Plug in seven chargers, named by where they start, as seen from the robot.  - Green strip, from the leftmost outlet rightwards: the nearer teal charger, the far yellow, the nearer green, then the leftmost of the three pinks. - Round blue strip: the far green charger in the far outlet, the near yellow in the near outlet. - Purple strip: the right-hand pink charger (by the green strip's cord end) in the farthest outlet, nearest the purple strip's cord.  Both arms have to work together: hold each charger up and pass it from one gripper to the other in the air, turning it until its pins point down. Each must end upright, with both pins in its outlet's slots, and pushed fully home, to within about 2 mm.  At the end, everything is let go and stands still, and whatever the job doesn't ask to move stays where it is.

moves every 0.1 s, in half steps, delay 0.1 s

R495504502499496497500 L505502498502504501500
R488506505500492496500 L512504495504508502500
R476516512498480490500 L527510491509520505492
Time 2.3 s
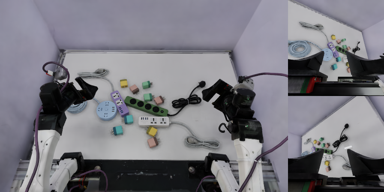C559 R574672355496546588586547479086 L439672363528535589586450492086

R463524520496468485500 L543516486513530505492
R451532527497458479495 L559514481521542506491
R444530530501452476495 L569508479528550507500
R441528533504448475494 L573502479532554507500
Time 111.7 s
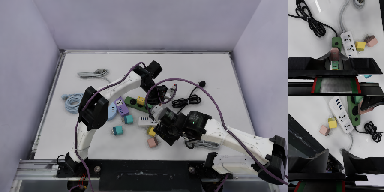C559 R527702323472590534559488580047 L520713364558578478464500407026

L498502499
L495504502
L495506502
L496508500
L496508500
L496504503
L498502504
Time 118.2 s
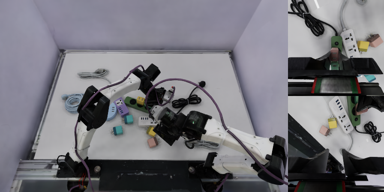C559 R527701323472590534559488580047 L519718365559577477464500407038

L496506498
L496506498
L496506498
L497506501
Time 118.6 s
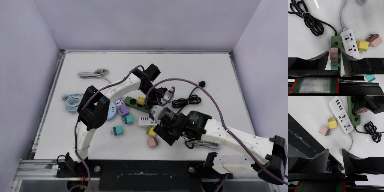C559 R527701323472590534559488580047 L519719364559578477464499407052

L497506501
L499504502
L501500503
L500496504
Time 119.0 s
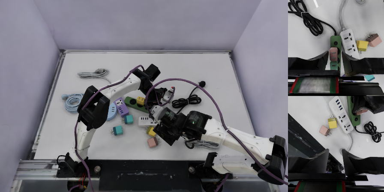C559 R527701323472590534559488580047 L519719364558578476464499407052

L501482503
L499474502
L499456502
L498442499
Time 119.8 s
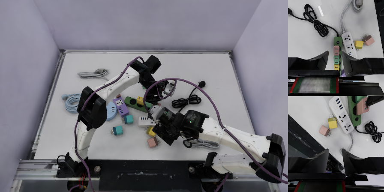C559 R527703323474591533559488580047 L519705367560577479465501406052

R454520528485488495500 L426474541496480504500
R448522528482484495500 L426474544499480502500
R446524527479482496500 L429468543503480499500
R443528529478482495500 L429466547505480498500
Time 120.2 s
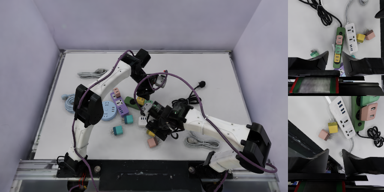C559 R521708328479595524556491582047 L508704374559578482476497403052

R449532526480484495500 L423464551505478498500
R460532518482484495500 L420462552505478498500
R467528512483486498500 L421458550508478497500
R476520508488488501500 L425456552508478497500
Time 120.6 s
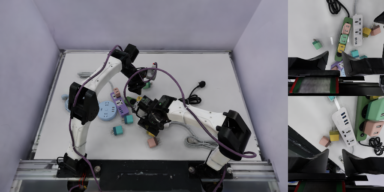C559 R513714333484598515551496586047 L496704383561579489488496401052

R484516505490492502500 L425456552510478498500
R489510499493492501500 L429454552510480498500
R492504498495494502500 L449464535508486497500
R494502499496496503500 L456470529505488498500
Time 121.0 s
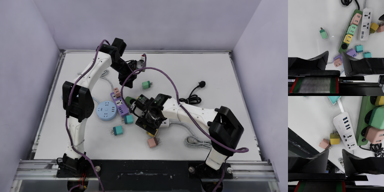C559 R511717334484598511549498587047 L485700392562579498499498400052

R496498498496496503500 L462482521503488499500
R497498496496496503500 L463482524503488499500
R498498495496496503500 L465488525500488500500
R498498495496498503500 L469490522500490500500
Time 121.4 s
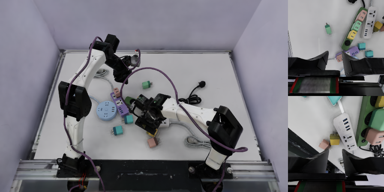C559 R511717335484598511548498588047 L479697396562578503505500400052

R500498496 L476496517500492500500
L479506510497494501500
L481510511495494502500
L483508512496494503500
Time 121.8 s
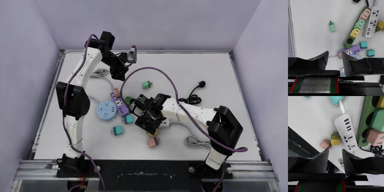C559 R511717334483598510547500588047 L475695398562578507508502400052

L482508513497494501500
L482506509497494501500
L487504507497494501500
L490504506
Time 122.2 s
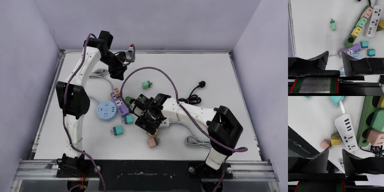C559 R510717334483598509547500588047 L473695400562578507511501401052

L496506504
L496508503
L496508503
L496508503
L496508503
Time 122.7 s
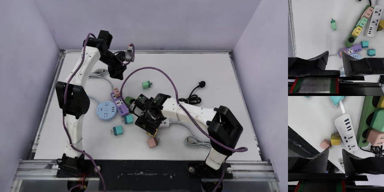C559 R510717334483598509547500588047 L473695400562578508511501401052

L496506503
hold
hold
hold
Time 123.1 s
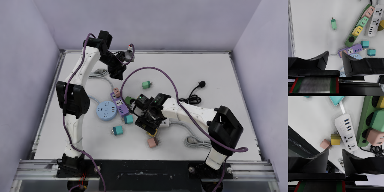C559 R510717334482598509547500588047 L472696400561579508512500401052

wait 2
R500508500
R500516500
R500526500
R500536500
R497540501
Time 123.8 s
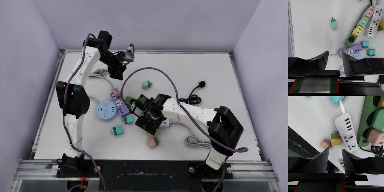C559 R511718334483598509547500588047 L472696400561579508512500401052

R494538504
R491530504
R491526504
R494522504
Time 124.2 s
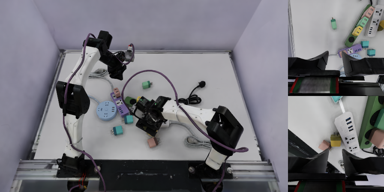C559 R511721334482598510547500588047 L472696400561579508512500401052

R495522502
R497522501
R497520501
R498522499
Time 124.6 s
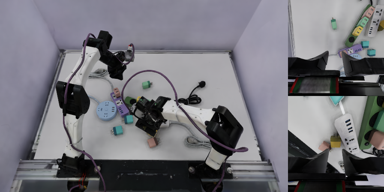C559 R510721334482598510547500588047 L472696400561579508512500401052

R499520497
R498516499
R497514501
R497516501
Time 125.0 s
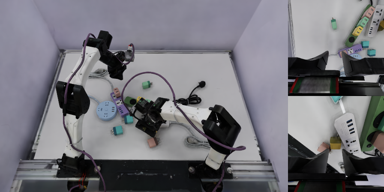C559 R511724334483598509547500588047 L472696401561579508512500401052

R498518499
R498518499
R497518501
R496512500
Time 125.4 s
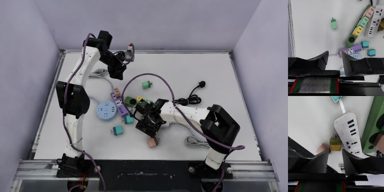C559 R511727334483598509547500588047 L472696401561579508512500401052

R496508500
hold
hold
hold
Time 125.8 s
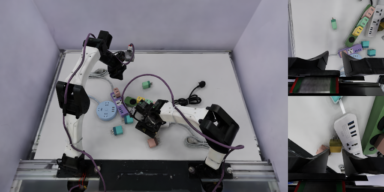C559 R510728334482598509547500588047 L472696401561579508512500401052

hold
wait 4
R500500500497500501460
R500500500497500501460
R500500500499500502460
